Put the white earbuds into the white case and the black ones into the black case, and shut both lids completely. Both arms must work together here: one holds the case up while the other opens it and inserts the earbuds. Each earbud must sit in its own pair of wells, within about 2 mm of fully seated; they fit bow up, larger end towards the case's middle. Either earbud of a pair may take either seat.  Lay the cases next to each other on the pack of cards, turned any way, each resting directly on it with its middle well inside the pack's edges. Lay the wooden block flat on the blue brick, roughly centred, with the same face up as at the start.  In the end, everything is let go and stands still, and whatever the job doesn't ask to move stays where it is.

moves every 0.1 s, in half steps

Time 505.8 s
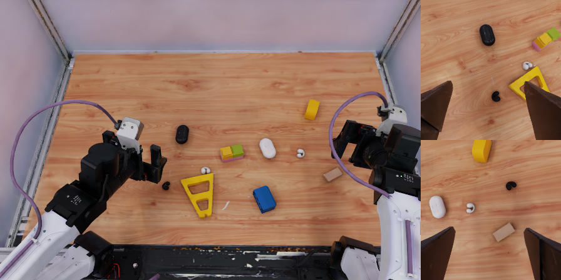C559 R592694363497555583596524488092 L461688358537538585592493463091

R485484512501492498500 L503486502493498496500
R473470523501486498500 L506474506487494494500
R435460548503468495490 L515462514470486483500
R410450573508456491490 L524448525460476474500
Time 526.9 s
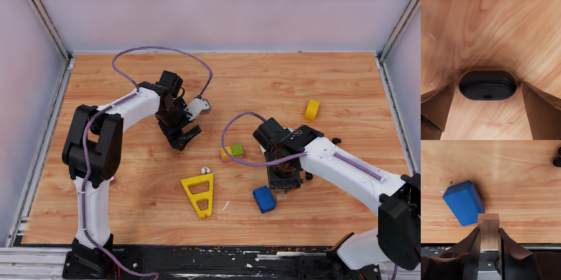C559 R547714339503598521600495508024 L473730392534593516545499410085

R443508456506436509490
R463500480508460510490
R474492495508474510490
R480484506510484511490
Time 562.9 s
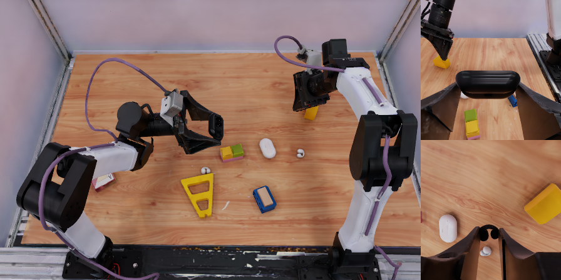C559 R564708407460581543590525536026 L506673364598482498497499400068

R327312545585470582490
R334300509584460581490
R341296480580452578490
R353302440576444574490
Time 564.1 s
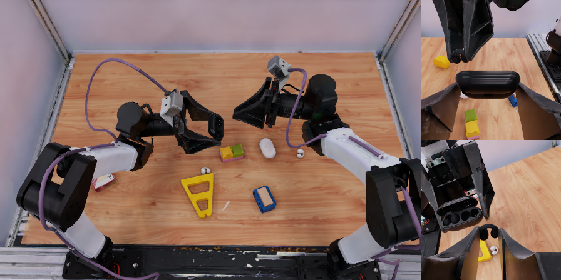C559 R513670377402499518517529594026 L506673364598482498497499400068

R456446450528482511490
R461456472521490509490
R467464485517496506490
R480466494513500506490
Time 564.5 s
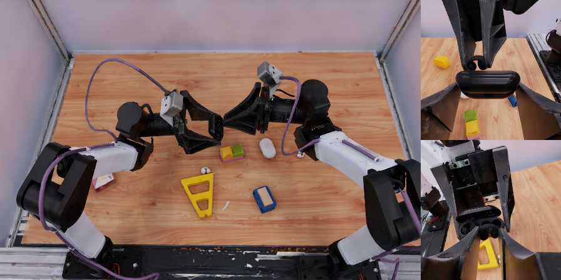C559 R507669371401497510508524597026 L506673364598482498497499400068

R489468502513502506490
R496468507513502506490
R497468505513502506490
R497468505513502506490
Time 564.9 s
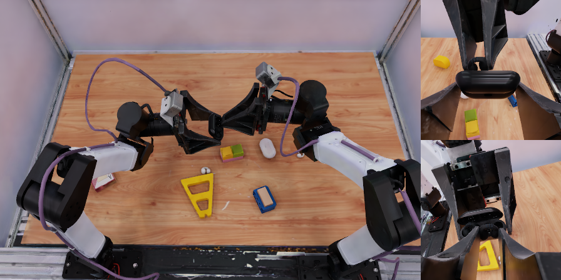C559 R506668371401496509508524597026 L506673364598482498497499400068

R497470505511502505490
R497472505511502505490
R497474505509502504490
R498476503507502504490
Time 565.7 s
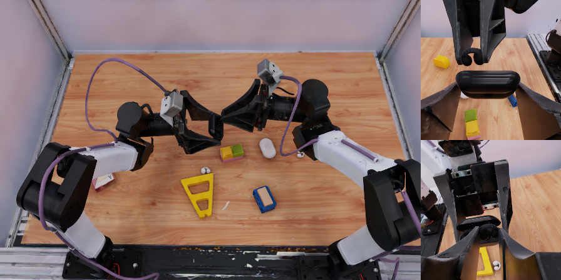C559 R506665372401493511509519598026 L506673364598482498497499400068

hold
hold
hold
R494502498
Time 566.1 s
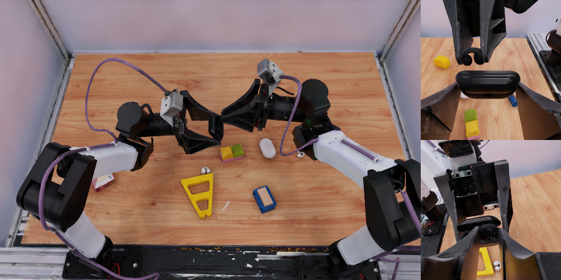C559 R506665372401493511509519598026 L506673364598482498497499400068

R488504500
R488506500
R490512501
R492518505
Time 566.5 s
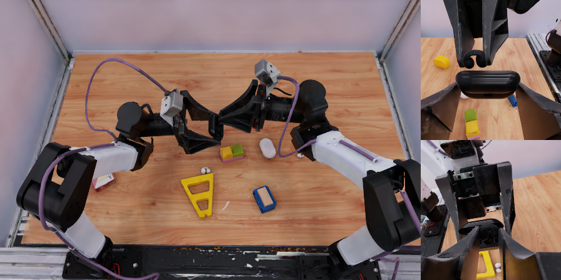C559 R504664371401493510509519598026 L506673364598482498497499400068

R494520506
R494526506
R494534506
R495536504
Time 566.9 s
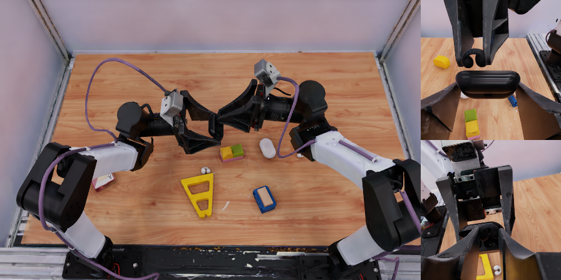C559 R504664372401492510509517598026 L506673364598482498497499400068

R497536505495500497490
R498536503495500497490
R499536504493500496490
R499536504493500496490
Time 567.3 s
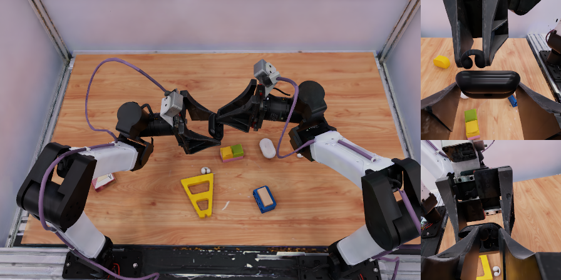C559 R503664372401491510508517598026 L506673364598482498497499400068

R499536504493500496490
R501534503493500496490
R500526500
R501516498
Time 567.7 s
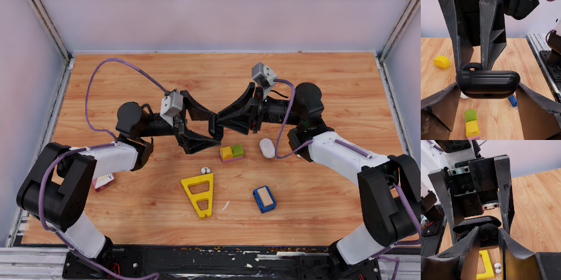C559 R503668372401493510509520598026 L506673364598482498497499400068

R501506498
hold
hold
hold
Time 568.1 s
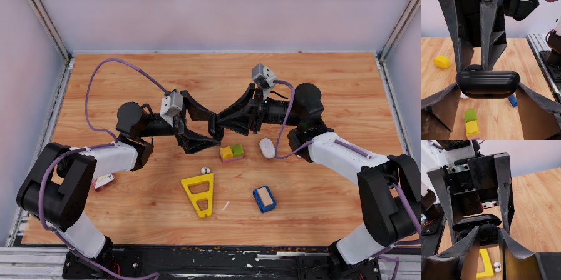C559 R503668372401494510509520598026 L506673364598482498497499400068

hold
R500498500500500500514
R501498503500500500506
R501498503500500500506
hold
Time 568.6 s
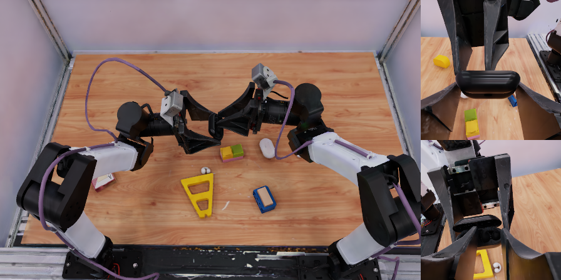C559 R503668372401493510509519598032 L506673364598482498498499400068

R502490501
R502480501
R502470501
R503460502
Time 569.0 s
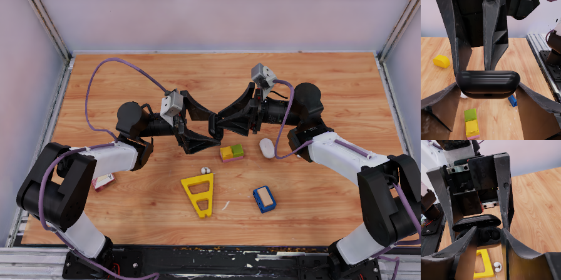C559 R503668372401494511509520597032 L506673364598482498497499400068

R521458497
R539456492
R544456483509496494500
R544458476512494486500
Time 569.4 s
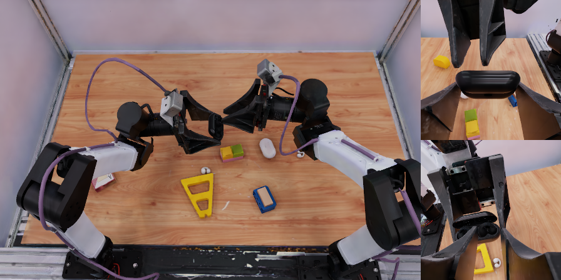C559 R507667373401496512511521597032 L506673364598482498497499400068

R525468469517488470488
R509470468522484459488
R501476469523484450483
R501492462520484444491
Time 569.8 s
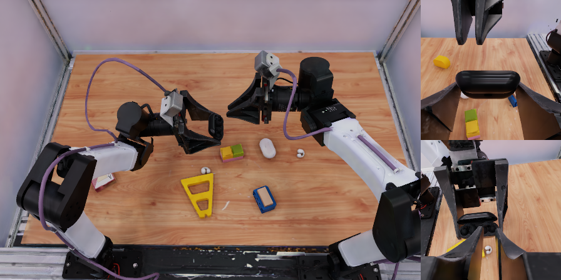C559 R509660372401511509510507599015 L506673364598482498497499400068

R502510461510486456494
R507520467502490468500
R511532479494496480500
R509526487492498487500
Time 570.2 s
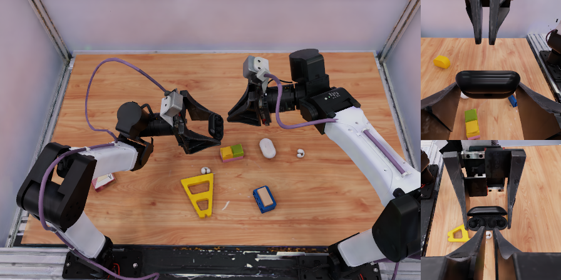C559 R509662369404526506506502600012 L506673364598482498497499400068

R504506493496498495500
R501494496
R497488498
R497486501
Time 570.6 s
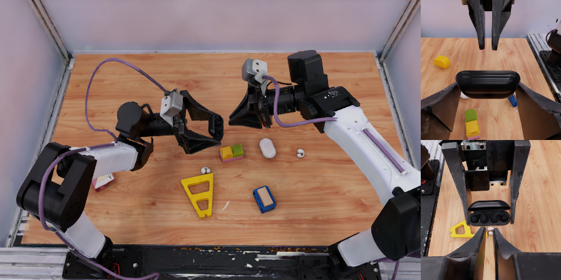C559 R510663368404528505506504600012 L506673364598482498497499400068

R498486499
R497492498
R497496498
R498496496
R499496497
R498496499
R498496499
R498496499
R498496499
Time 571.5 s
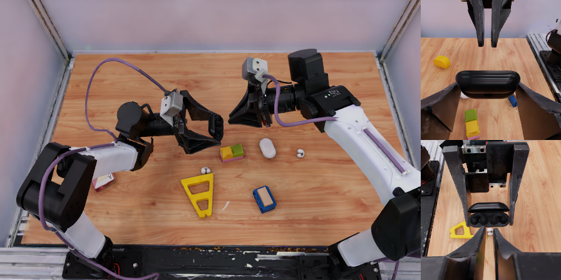C559 R510662368404528505506503600012 L506673364598482498497499400068

hold
hold
hold
hold
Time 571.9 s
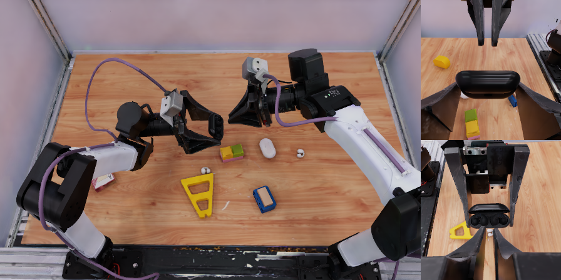C559 R510662368404527504505503600012 L506673364598482498497499400068

hold
R483496501498500484500
R466492501499500468500
R450492503499502461500
R453510503498506456500
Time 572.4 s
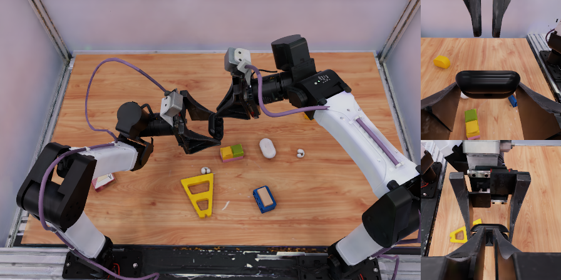C559 R501655368406533501501500600012 L506673364598482498497499400068

R465534503493510462500
R467542507492512471500
R480554509494510480500
R488556511495510485500
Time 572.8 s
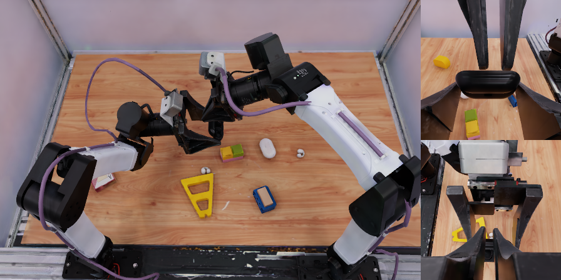C559 R494658366410543500501502600012 L506673364598482498497499400068

R496558514498510489500
R495568516499510490500
R498560513499508490500
R501540513502508494500
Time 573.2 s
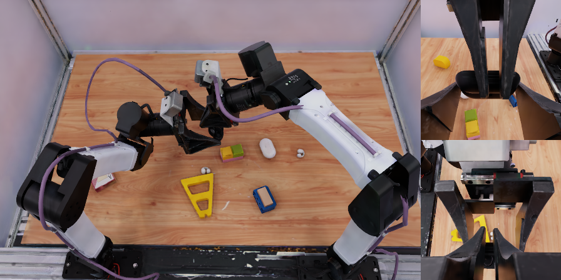C559 R493665367411545500502504600012 L506673364598482498497499400068

R513522513503508495500
R523524513502508494500
R533524507500508493500
R539520506502506494500
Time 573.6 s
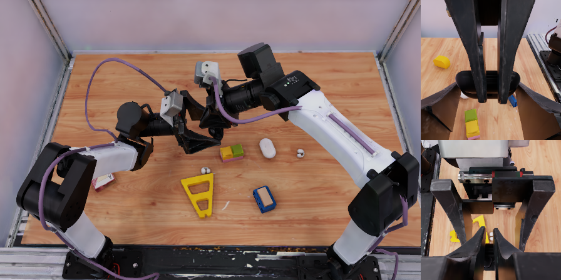C559 R493666367411545500502504600012 L506673364598482498497499400068

R546514503502506494500
R551508502503506495500
R553510499503504495500
R552512493502502494500
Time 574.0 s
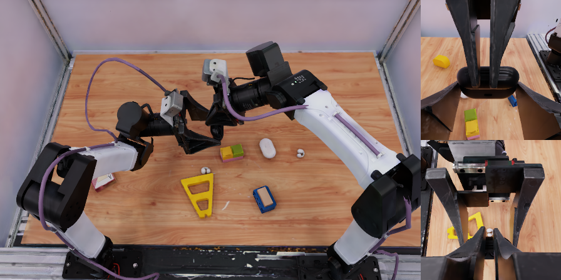C559 R497665369411545503504503600012 L506673364598482498497499400068

R546516492500502493500
R541518488499500494500
R545504486
R550488485
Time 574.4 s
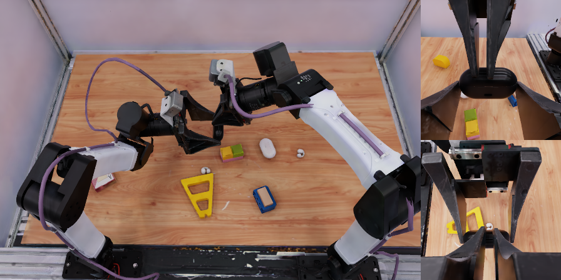C559 R501667369411546503505503600012 L506673364598482498497499400068

R560490484502500508500
R565494485502500518500
R560500482504500524500
R544502483505498525500
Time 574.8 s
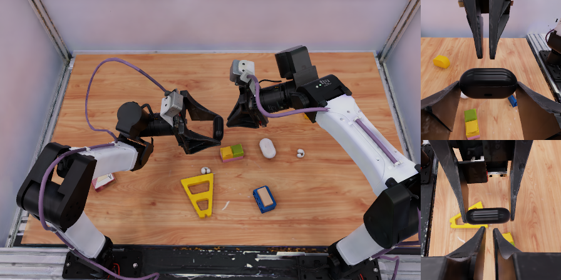C559 R510667368408540504507506600012 L506673364598482498497499400068

R528498490508496524500
R522498493507496522500
R522498495506498520500
R523498494504498519500
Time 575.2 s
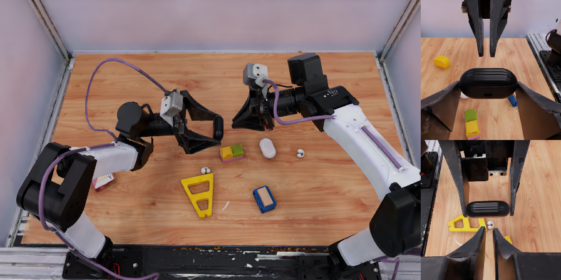C559 R512668368405531504505504600012 L506673364598482498497499400068

R523498491502498518500
R523498491504498517500
R518496490504500512500
R514496490502500508500
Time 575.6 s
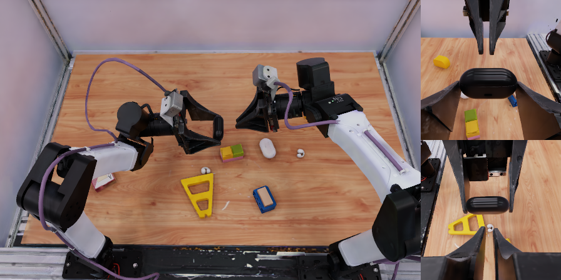C559 R514668368403524503504504600012 L506673364598482498497499400068

R511496490
R508498491
R511502490
R511504490
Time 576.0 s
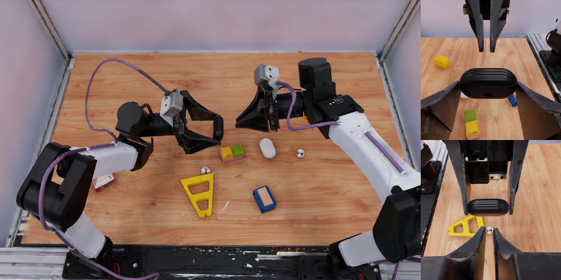C559 R514667368402522503504503600012 L506673364598482498497499400068

R510504492
R506502494
R503504499
R502506501
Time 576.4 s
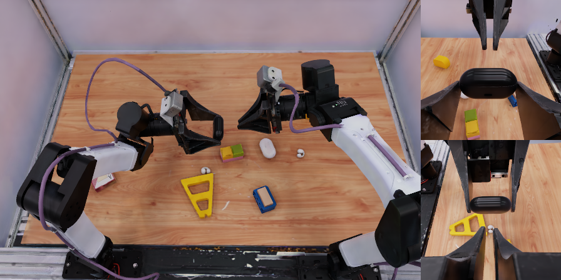C559 R515667367402522504504503600012 L506673364598482498497499400068

R500504500
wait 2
R513510506501502496500 L483506515493494500490
R527514513502502494500 L467510529484486502490
R542540535503506481518 L446518565466468504490
R546560554506508468518 L433528592449452505490
